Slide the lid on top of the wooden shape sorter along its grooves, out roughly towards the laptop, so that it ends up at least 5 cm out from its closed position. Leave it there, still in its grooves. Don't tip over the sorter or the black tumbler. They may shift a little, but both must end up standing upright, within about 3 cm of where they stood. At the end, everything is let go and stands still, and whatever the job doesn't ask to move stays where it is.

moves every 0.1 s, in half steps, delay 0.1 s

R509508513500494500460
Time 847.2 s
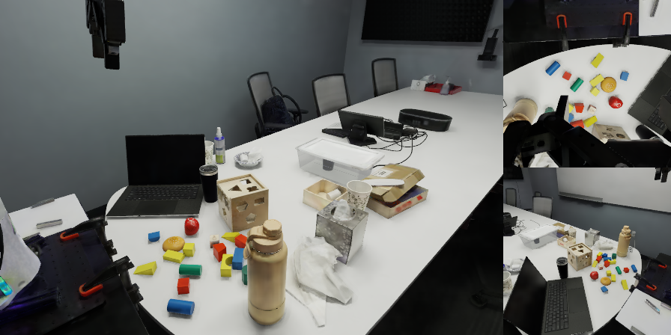C526 R430514388480598502444487582087e337455335

R517514525502490498460
R537530554502478498460
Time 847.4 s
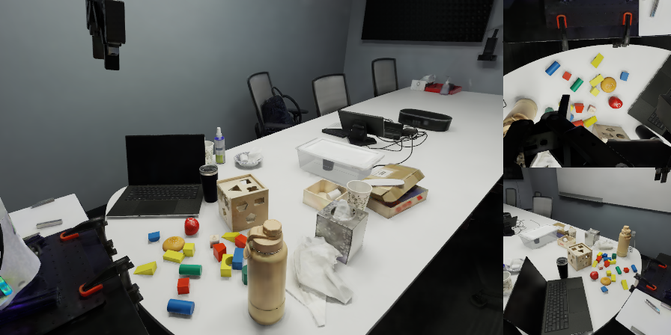C526 R430514389480598502443487581075e338455335

R554544579503470495460
R571558602503460495460
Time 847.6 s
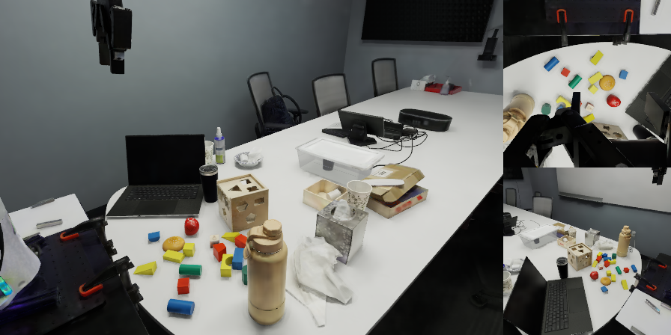C526 R432516392481598502439487579061e340454336

R580568617503454495460
R585572624503452495460
